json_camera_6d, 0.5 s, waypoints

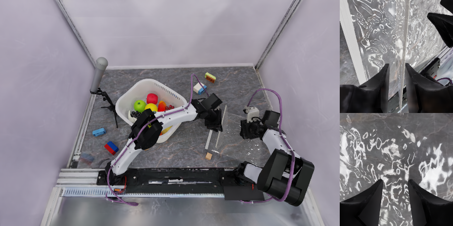R 412 107 881, -9 -7 99, 98 -21 7, 37. L 260 84 849, 65 35 67, 74 -8 -67, 20. Camera 853, -3 -50 -87
{"right": {"position": [0.412, 0.107, 0.881], "rotation": [-0.199, -0.976, -0.084, 0.976, -0.205, 0.071], "gripper": 0.037}, "left": {"position": [0.260, 0.084, 0.849], "rotation": [0.181, -0.934, 0.309, 0.736, -0.080, -0.672], "gripper": 0.020}}

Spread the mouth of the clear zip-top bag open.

{"right": {"position": [0.408, 0.121, 0.883], "rotation": [-0.190, -0.981, -0.043, 0.977, -0.193, 0.092], "gripper": 0.036}, "left": {"position": [0.273, 0.072, 0.868], "rotation": [0.189, -0.928, 0.320, 0.689, -0.106, -0.717], "gripper": 0.020}}
